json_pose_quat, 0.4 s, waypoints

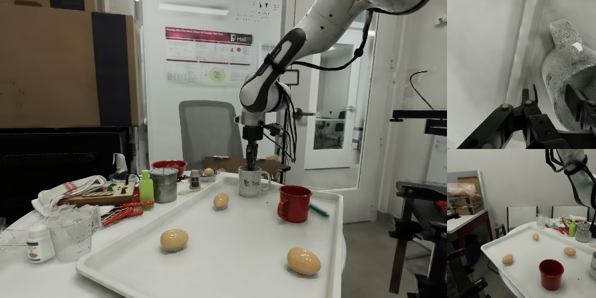R 627 -346 86, 0 0 -100, -17 99 0, 37. Camera 349 492 326, 42 -89 -18, -90 -43 1
{"arm": {"position": [0.627, -0.346, 0.086], "rotation": [0.001, 0.084, -0.996, 0.000], "gripper": 0.037}}

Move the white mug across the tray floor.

{"arm": {"position": [0.625, -0.345, 0.088], "rotation": [0.002, 0.084, -0.996, -0.002]}}
